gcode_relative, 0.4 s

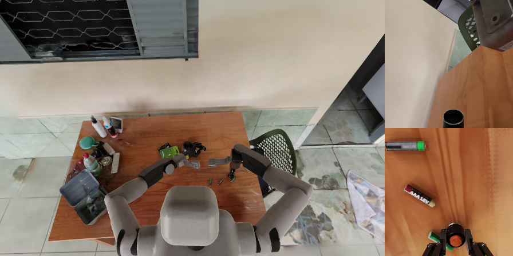R 404 -219 25, 0 0 -100, 99 -17 0, 25. L 563 -39 94, 63 -74 -23, -55 -21 -81, 27. Camera -98 1 1250, 57 0 -82, -2 -100 -2

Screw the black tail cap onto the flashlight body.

T1 G91 G1 X-1.0 Y0.6 Z42.5 A0.1 B0.0 C-0.1 S0.0
T2 G91 G1 X0.0 Y0.0 Z0.0 A0.0 B0.0 C0.0 S0.0
